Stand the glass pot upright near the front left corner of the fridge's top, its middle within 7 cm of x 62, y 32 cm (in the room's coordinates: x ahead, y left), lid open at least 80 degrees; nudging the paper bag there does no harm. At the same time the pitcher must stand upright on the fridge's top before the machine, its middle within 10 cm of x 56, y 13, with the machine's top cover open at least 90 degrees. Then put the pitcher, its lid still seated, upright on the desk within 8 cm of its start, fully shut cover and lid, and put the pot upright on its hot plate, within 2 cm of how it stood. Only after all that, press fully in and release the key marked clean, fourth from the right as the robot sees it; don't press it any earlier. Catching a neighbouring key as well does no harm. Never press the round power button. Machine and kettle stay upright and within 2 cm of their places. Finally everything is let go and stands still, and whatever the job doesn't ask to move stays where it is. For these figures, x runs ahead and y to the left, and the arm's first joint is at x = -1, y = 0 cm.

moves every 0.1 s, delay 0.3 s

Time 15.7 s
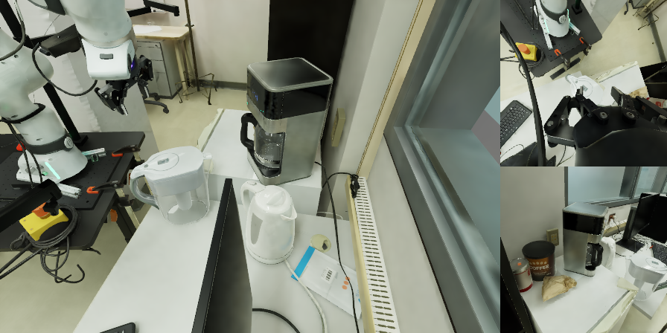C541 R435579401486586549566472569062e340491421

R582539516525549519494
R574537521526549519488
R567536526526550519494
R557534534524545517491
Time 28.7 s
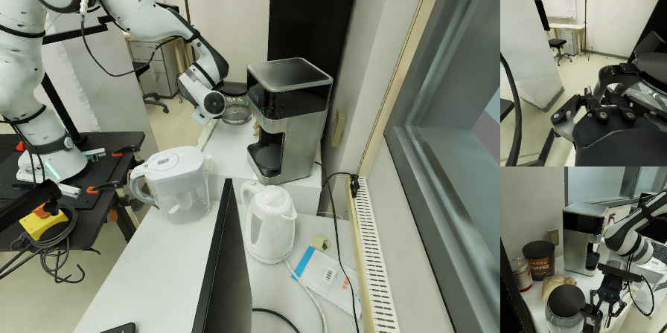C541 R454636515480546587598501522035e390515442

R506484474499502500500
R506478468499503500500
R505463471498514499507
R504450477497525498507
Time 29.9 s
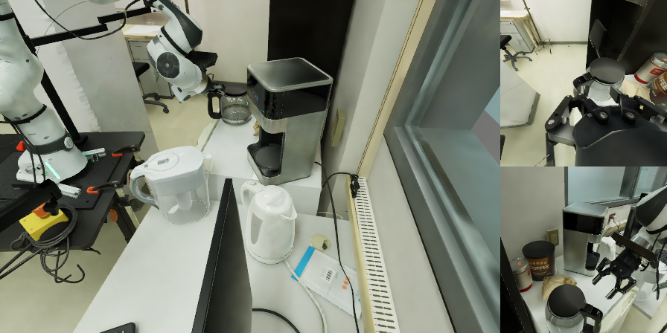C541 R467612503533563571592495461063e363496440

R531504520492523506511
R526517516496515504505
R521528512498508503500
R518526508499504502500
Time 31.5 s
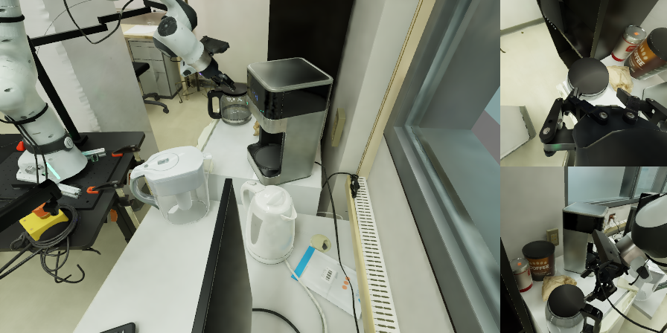C541 R479615509548577542570495429087e368500451

R497498499
R497498499
R498498499
R498498499
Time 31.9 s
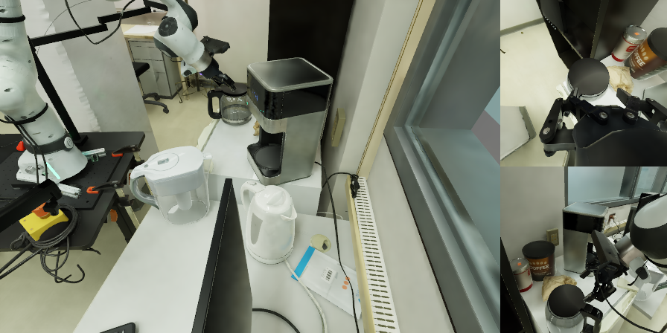C541 R479615510549577542570495429087e368501451

R498498499
R498498499
R496502501
R495506504
R495510504500498500500
R497512504
R500514502
R502515500
R504516500
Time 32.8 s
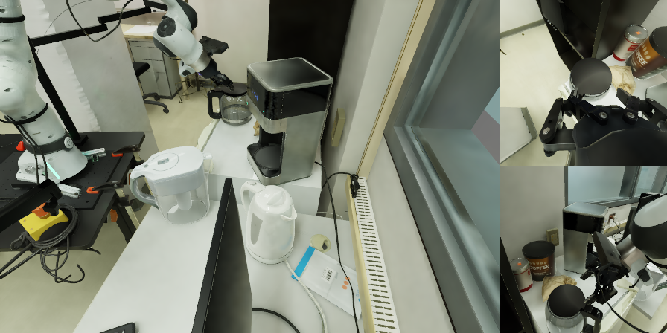C541 R477616511548576543570496429087e368501451

R506516500
R508513500
R509510500
R509508500
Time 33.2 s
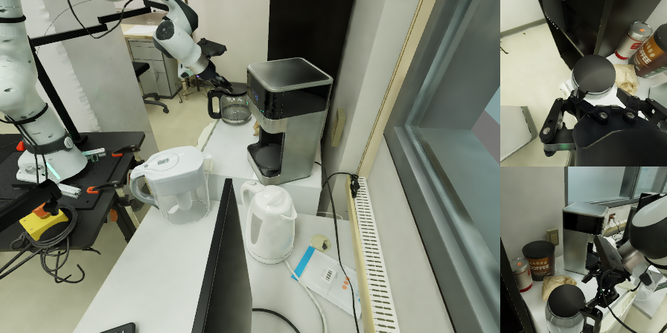C541 R475618511548577543570496429087e368501451

R509506501
R507506501
R505505501
R503504500
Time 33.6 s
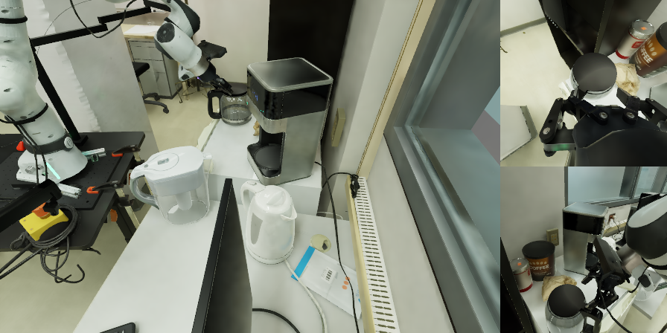C541 R476619511548577543571496429087e370502452

R501504499
R499503499
R499503499
R499503499
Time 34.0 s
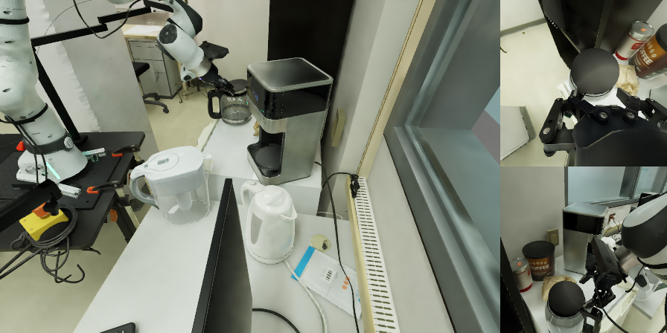C541 R478620512548576543571495429088e371503452

R499503499
R499503499
R499503499
R499503499
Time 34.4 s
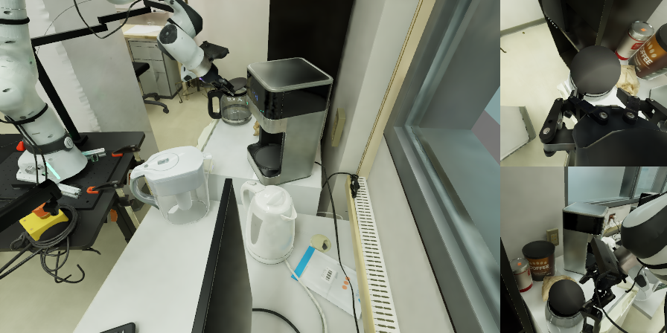C541 R478620512548576543571495429088e371503452

R499503499
R499503499
R498499499
R497495498
R496491498
R495488498
R494484498
R493481498
R493481498
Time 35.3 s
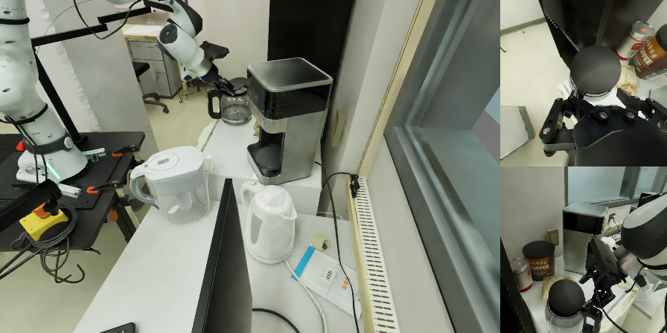C541 R478620512548577543571495430088e371503452

R493481498
R492482498
R492482498
R492482498
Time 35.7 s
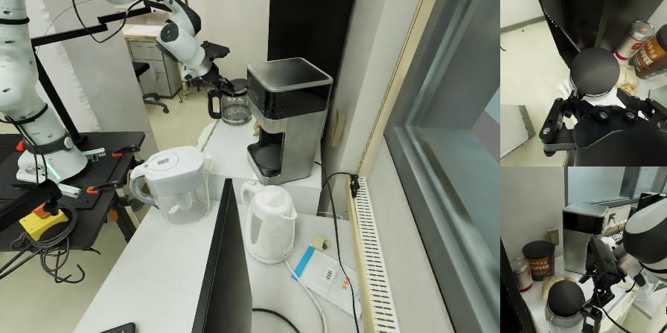C541 R478620512548577542571494430088e371503452

R492483498
R493483499
R494486500
R496490502
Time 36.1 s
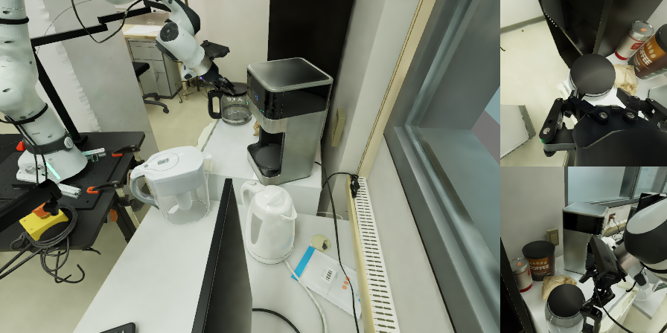C541 R478619511548577542571494430088e370502451

R498495502
R500500502
R501503502
R502503502
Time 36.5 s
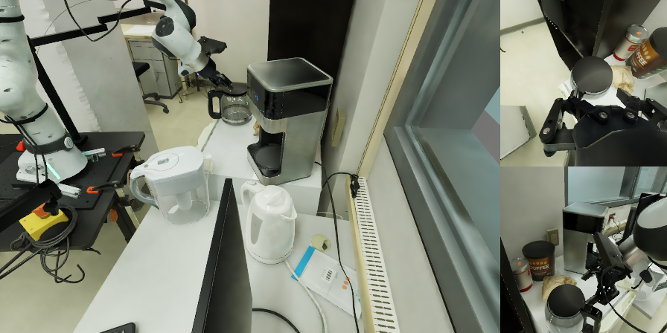C541 R476614511549577542570494429088e367500451

R502503502
R503502502
R503502501
R503502501
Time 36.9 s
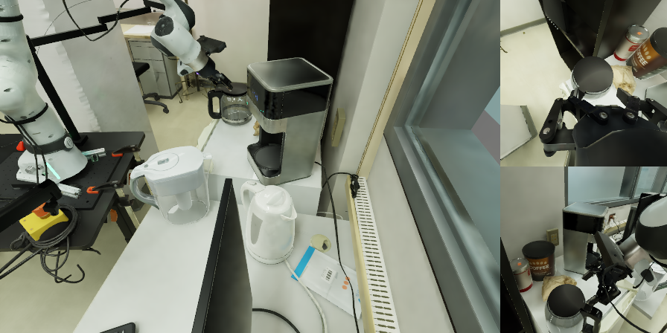C541 R476615511548577543571495429088e366500450

R503502501
R503502501
R503502501
R503501501
R503500501
R502500501
R502499500
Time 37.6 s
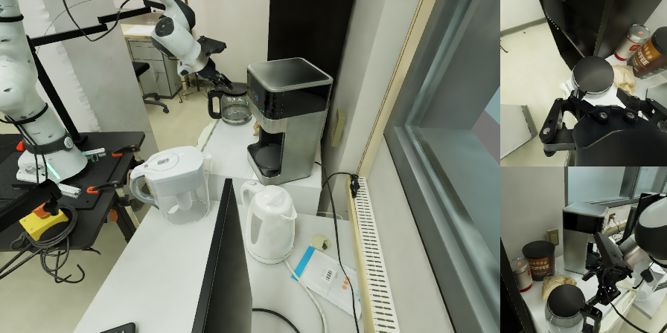C541 R476615511548577543571495430088e367500450

hold
hold
hold
hold
